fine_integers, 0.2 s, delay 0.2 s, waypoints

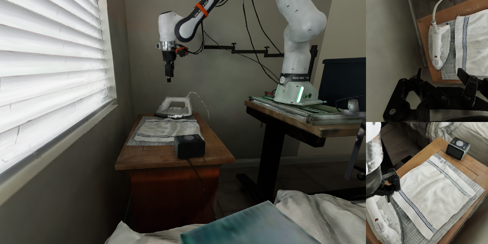R 581 -284 239, -7 -25 -96, 27 93 -26, 87. Camera 684 797 315, -16 -94 -30, -99 16 1
58097,-28353,23876,-4392,-30453,4069,8667

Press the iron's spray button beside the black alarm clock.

done
